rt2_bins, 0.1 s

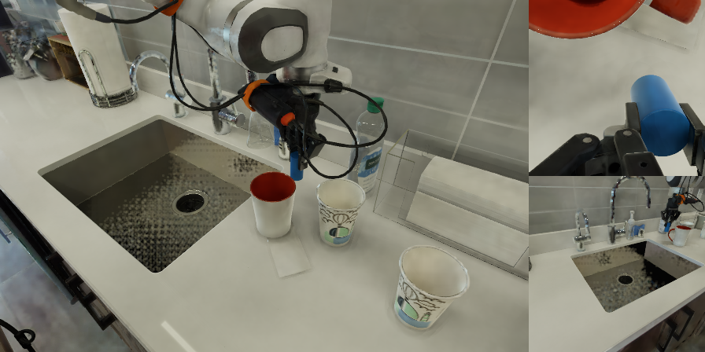R 676 -146 103, 1 1 -100, 31 95 2, 29. Camera 219 -460 498, 58 53 -62, 64 -76 -5

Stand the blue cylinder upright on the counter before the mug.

0 128 128 128 128 128 128 255
